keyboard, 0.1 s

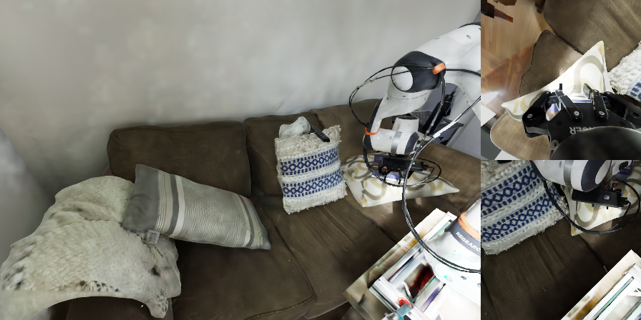R 802 615 763, 24 97 -4, -81 23 54, 55. Camera 986, 2 56 83, 100 -4 0

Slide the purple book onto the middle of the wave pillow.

> f1
